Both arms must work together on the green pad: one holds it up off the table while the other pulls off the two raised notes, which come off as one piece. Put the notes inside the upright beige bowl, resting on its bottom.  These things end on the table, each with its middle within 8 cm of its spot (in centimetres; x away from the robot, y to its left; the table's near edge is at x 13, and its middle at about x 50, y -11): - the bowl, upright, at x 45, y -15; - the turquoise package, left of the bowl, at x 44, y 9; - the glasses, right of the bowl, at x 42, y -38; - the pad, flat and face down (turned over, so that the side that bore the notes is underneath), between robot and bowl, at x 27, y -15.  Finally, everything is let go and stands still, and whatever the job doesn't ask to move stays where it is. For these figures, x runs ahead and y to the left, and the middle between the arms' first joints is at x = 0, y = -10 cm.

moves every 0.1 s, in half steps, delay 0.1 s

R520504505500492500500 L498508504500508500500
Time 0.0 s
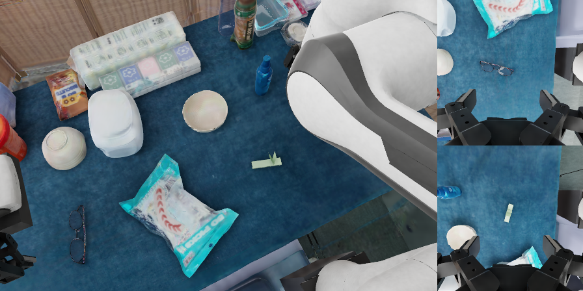C568 R539630320498600502541503409085e588548210 L426632267502600500540499408085e473547159

R538506509500484500500 L497516505500516500500
R565510518500474500500 L493526510500528500500
R589514523499468497500 L491538514500536500500
R591518519499468497500 L491544514500538500500
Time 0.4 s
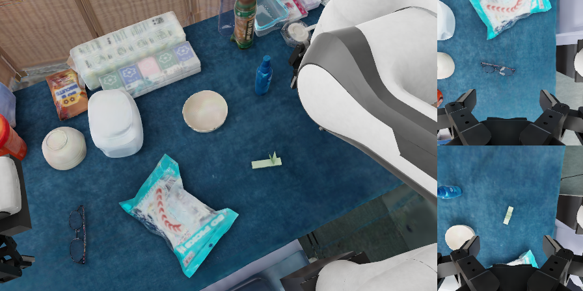C568 R544630322498600502547503412085e589548210 L426633268502600500533500406085e473547159

R595520519499464497500 L491550514498540499495
R596524517499462497500 L491550514497542501495
R588522516499464497500 L490548511497538501500
R590524516499464497500 L489548513499540502500
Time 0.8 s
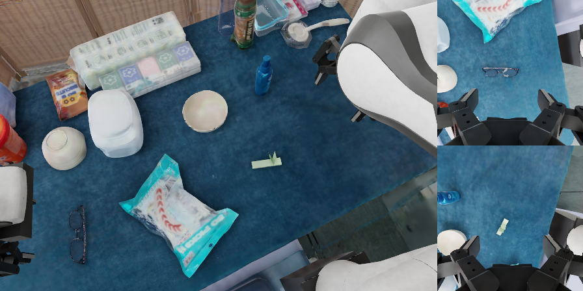C568 R557632325498600501561502421085e591548211 L425638270502600500515500401080e470545162

R592524517500462496500 L489548513500542500500
R586524519500464496500 L491546514500540500500
R589524523502462496500 L491548514498542499500
R592526526499462497500 L491550514497544501500
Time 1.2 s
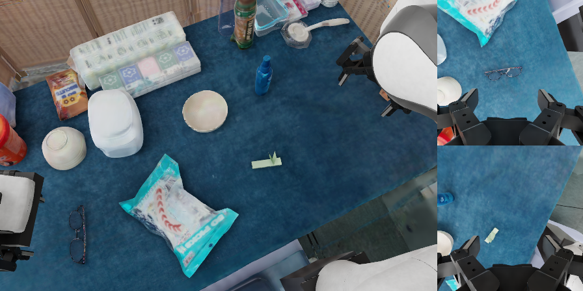C568 R571634328498600501575502434085e593548211 L424643272502600500494500400080e466544166

R580522523499468497500 L492546512499538502500
R581520526499468497500 L489550513499544502494
R584518529500466496500 L489556514499548502494
R584518529500466496500 L488560516500554500494
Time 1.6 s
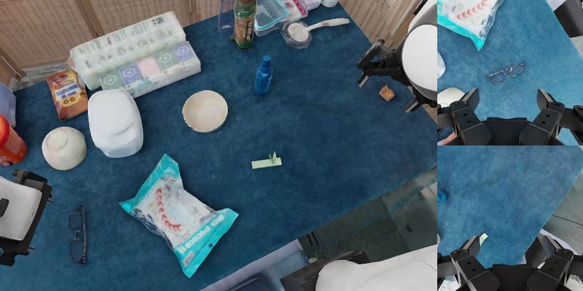C568 R581636330497600500584502445085e594548212 L423648273501600500476500403076e463542169

R582518528498468495500 L487564518498556499500
R573516524498472495500 L487566518497558501500
R563514521498474495500 L486566520497558501500
R549512519498480495500 L486566520499558502500
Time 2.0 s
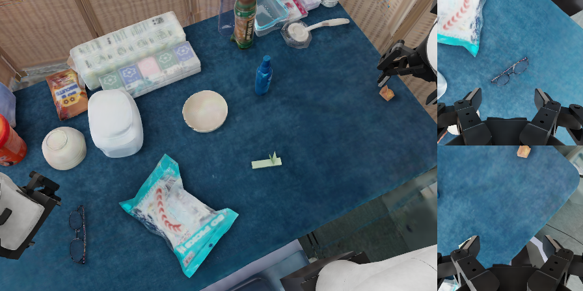C568 R591638333498600500591502458085e595547215 L421655276501600500451501413072e459541175

R539510516500484496500 L487566518499560502500
R527508513500490496500 L487566518499560502495
R519508511500492496500 L487566518497558501495
R514508509500494496500 L487566518497558501494
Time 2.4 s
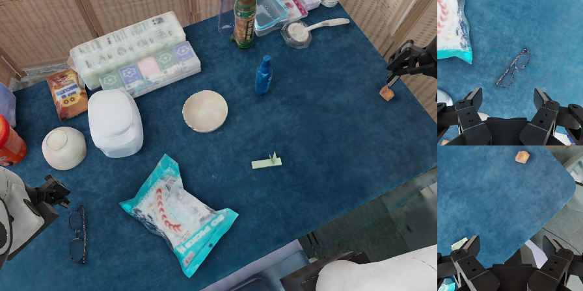C568 R596638334498600500593502463085e595547217 L419663279501600501429501430068e455540183

R512508508500496496500 L486564520498558504500
R512506508500496496500 L483562521498558504500
R510506507 L484558519499552502500
R509506504 L485548517497542501500
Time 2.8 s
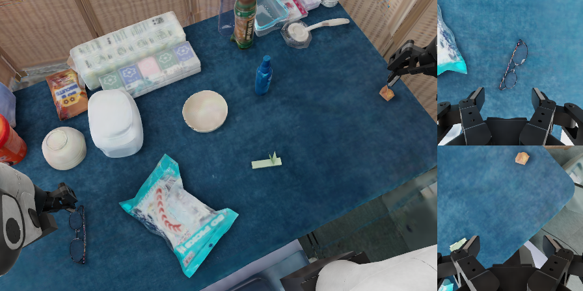C568 R596639335499600500594501465085e595546218 L418672281500600501411501455064e453539192

R507504503 L488542516497536501500
R504502502 L490534517497530501500
L492532516500526500500
L493530514500524500500
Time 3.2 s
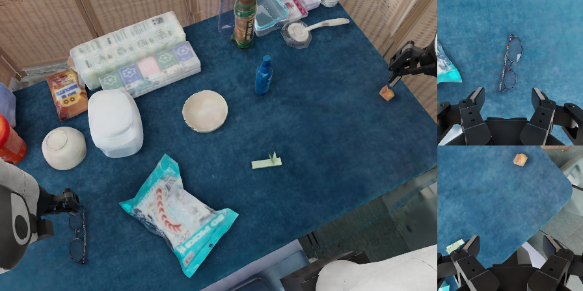C568 R597639335500600500594500466085e595546218 L417675282500600500405500469064e452540197

L494526513498518499500
L495526511498518499500
L494526513498520499500
L494524513500516500500
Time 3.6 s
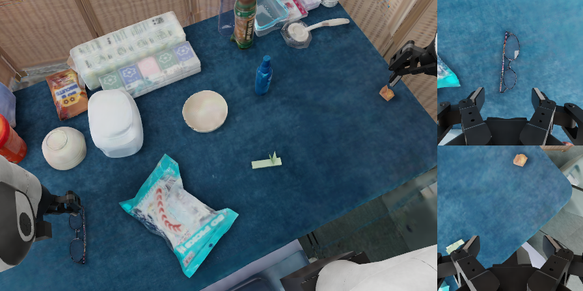C568 R598639335500600500594500466085e595546219 L416678283499600500402499478064e451540200

L496520509500512500500
L497516507500506500500
L497512505
L497510505
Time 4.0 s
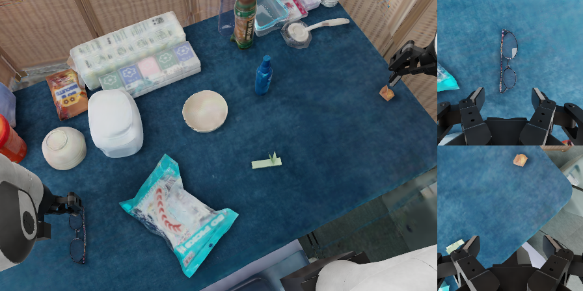C568 R597639335500600500594500466085e595546219 L416679284499600500402499483064e451540203

L497510505
L497510505
L498508504
L499506502
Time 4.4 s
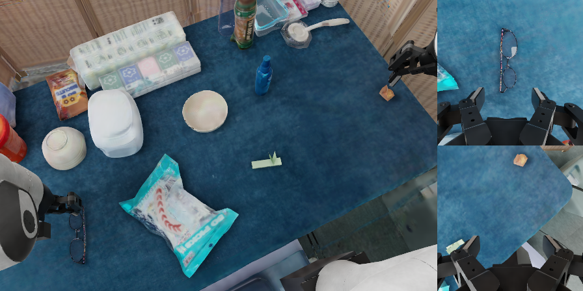C568 R597639335500600500594500466085e595546219 L416680284499600500401499484064e451541204

hold
hold
hold
hold
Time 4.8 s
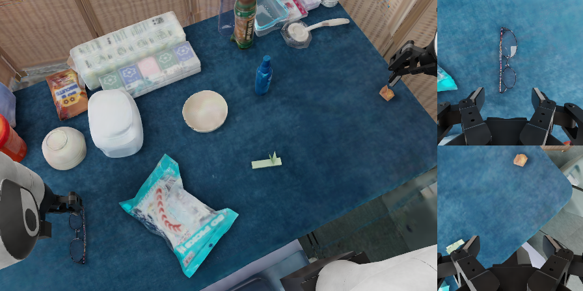C568 R597639335500600500594500466085e595546219 L415681285499600500401499484064e451541205

hold
L502516501
L502534501
L503562499
L504588497498502499500
L503596495
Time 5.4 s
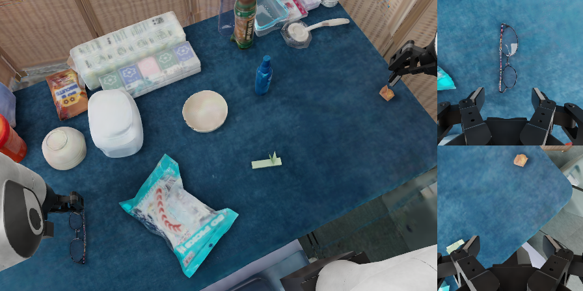C568 R597639335500600500594500466085e595546218 L415685285500600501401500483064e451542209

L503596495
L504582497
L503566499
L500548504
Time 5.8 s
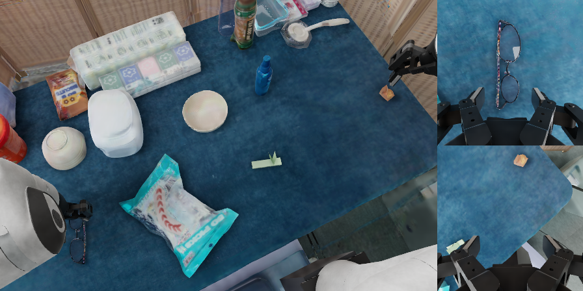C568 R597639335500600500594500466085e595546218 L416697284500600500401500484064e451546222

L497532505e474516527
L496518505e474510512
L495510502
L495502502500498500478
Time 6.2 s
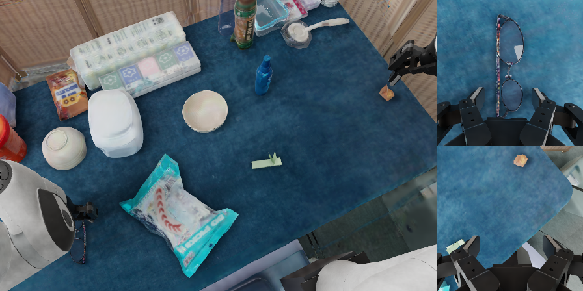C568 R597639335500600500594500466085e595546218 L416702285500600500401500485064e449548227

L499500502500498500478
L503500504500498500483
L502502501499498502492
hold
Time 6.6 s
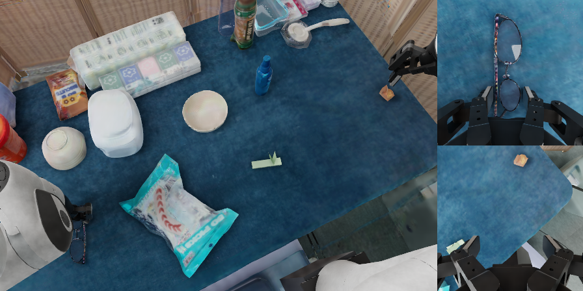C568 R597639335500600500594500466085e595546218 L416703285500600500401500485042e448548227

hold
hold
hold
hold
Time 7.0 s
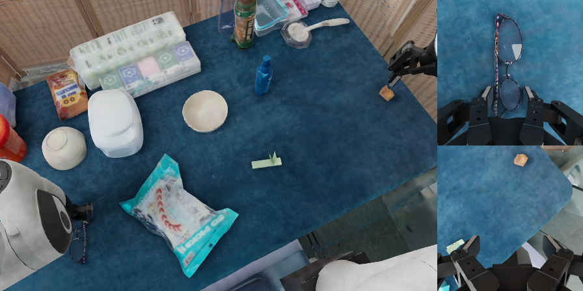C568 R597639335500600500594500466085e595546218 L416703285500600500401500484042e448548227

hold
hold
L500500500500502500490
L500500500500502500490
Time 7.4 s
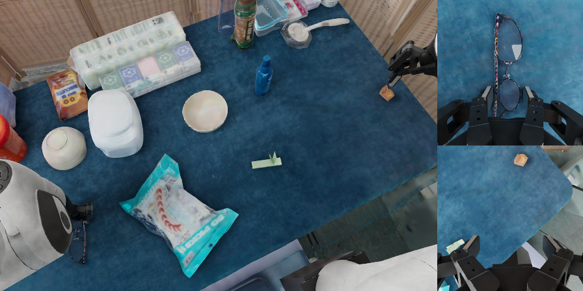C568 R597639335500600500594500466085e595546218 L416703285500600500401500484040e448548227

L500498500500500500494
hold
hold
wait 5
L500500500500500500467
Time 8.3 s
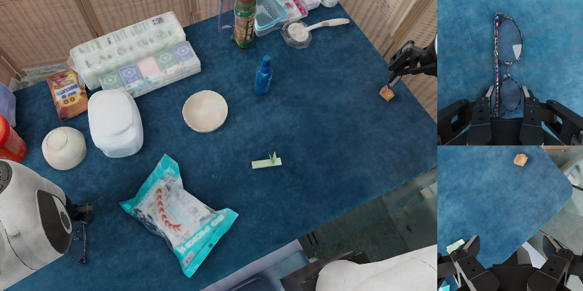C568 R597639335500600500594500466085e595546218 L416703285500600500401500484034e448548227

L500500500500500500467
L500500500500500500467
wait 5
L500500500
L500484500
L500468500
L502440501
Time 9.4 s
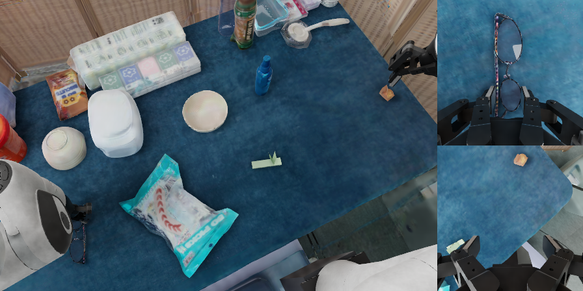C568 R597639335500600500594500466085e595546218 L415703285499600500401499484034e448548226

L505414498
L508406497
L512406494
L511426490
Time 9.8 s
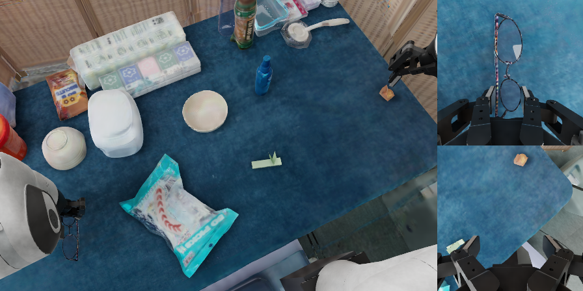C568 R597639335500600500594500466085e595546218 L414694286498600500401498484034e449545220

L513444486
L514468485
L514482485
L514492485
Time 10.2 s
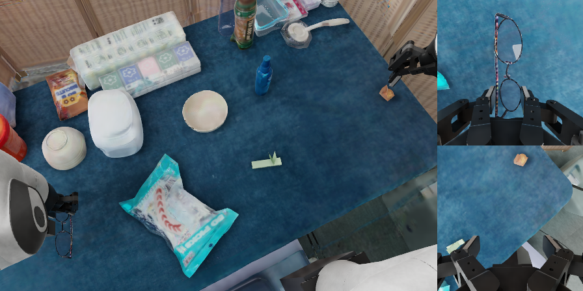C568 R597639335500600500594500466085e595546218 L414686287499600501401499484034e450542212

L511494486
L511494487
L511494487
L509492491
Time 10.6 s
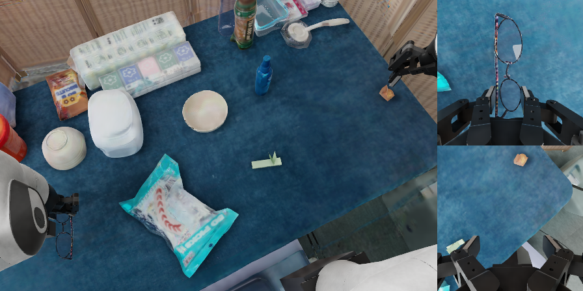C568 R597639335500600500594500466085e595546218 L415686286499600500401499484034e450542211

L508494493
L504494495
hold
hold
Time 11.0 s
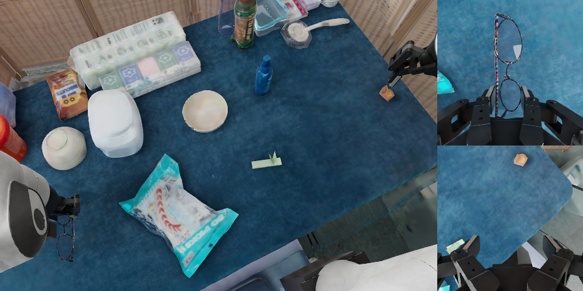C568 R597639335500600500594500466085e595546218 L416685285500600500401500484034e451542209

hold
hold
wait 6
L513486511500496500490
L527468517500490500490
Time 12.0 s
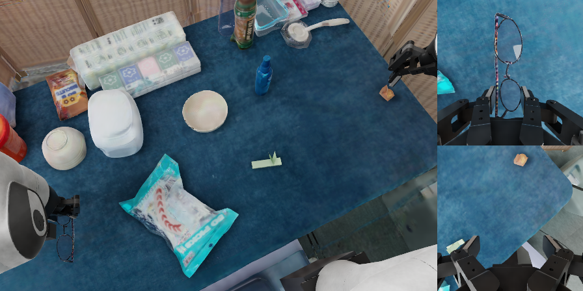C568 R597639335500600500594500466085e595546218 L416685284500600500401500484034e451541209

L550454531500484500490
L568444539501480498490
L579440544503478499490
L560454533501484498490
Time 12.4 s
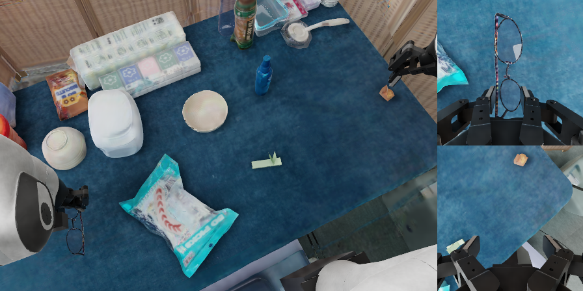C568 R597639335500600500594500466085e595546218 L423680288500600499403500476034e453541206

L563470530500482500490
L568482530500480500490
L578490535500478500490
L567492532500482500490
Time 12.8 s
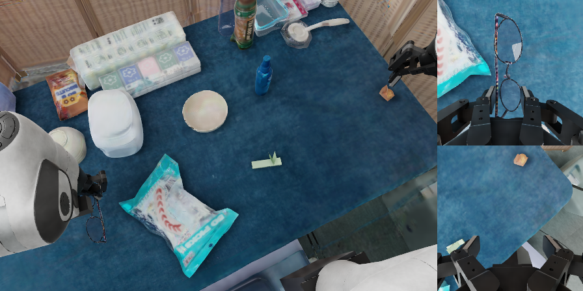C568 R597639335500600500594500466085e595546218 L433676292500600500406500467034e455540203

L570494534500482500490
L573496537499480497490
L582500542499478497490
L567502536499482497490
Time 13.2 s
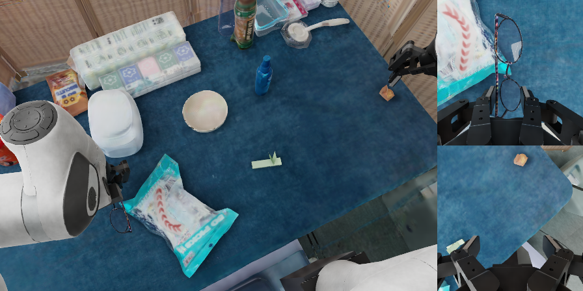C568 R597639335500600500594500466085e595546218 L445674297499600501410499457034e457540204

L572504539499482497490
L577506543497480496490
L587506546497476496490
L573506542497482496490
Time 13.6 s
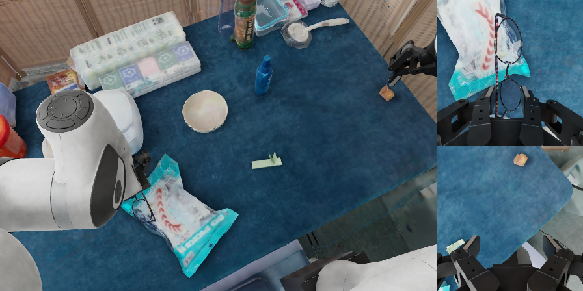C568 R597639335500600500594500466085e595546218 L454674300498600501413499450034e458541206

L577508543497480496490
L578508546497478496490
L586506552498476495490
L571506545498482495490
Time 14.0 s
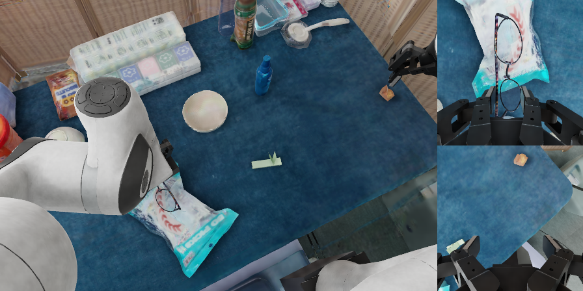C568 R597639335500600500594500466085e595546218 L465674305498600501419499442034e460541210

L575508547498482495490
L578508551497480496490
L586508557497476496490
L572508548497482496490
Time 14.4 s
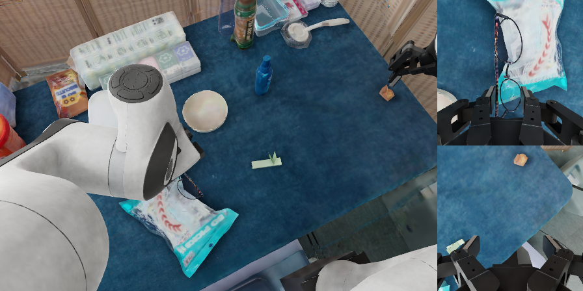C568 R597639335500600500594500466085e595546218 L475674311498600501425499434034e462543215

L574508553497482496490
L575508556497480496490
L581508563497478496490
L567508554496482498490
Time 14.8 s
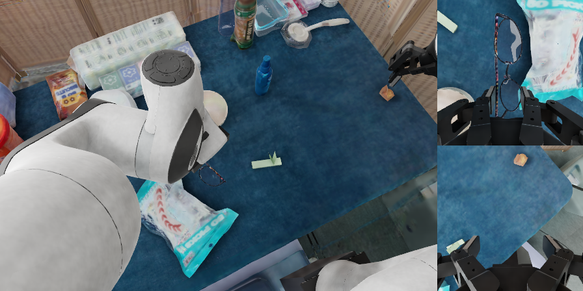C568 R597639335500600500594500466085e595546218 L486674317499600501431500427034e465545221

L570510558496482498490
L573510561498480499490
L580508569498478499490
L567508559498484499490
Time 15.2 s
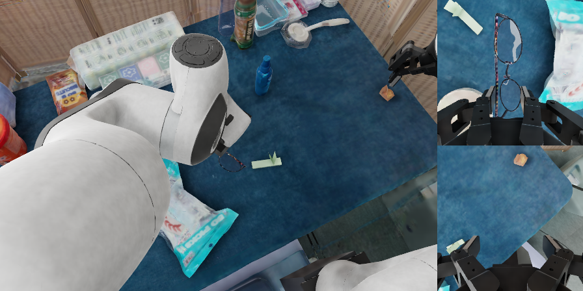C568 R597639335500600500594500466085e595546218 L496674323499600501439500421034e468548227

L569510560498484499490
L572510563498482499490
L577510570498478499490
L566508561498482499490
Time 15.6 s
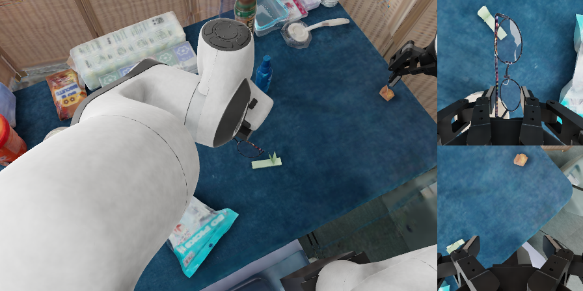C568 R597639335500600500594500466085e595546218 L505674330499600501447500415034e471551233

L569512564498482499490
L570514567498480499490
L576514572498478499490
L562512561498484499490
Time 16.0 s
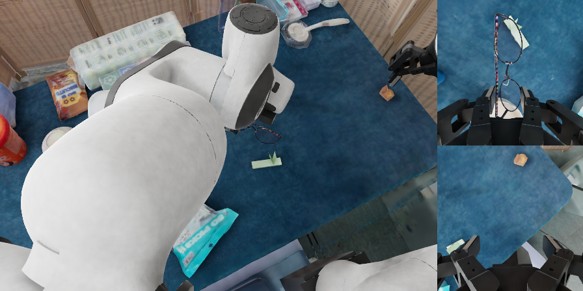C568 R597639335500600500594500466085e595546218 L515674337499600500455500411034e475556239

L556536558498486499490
L549558555498488499490
L543566549498488499490
L530582539498492499490
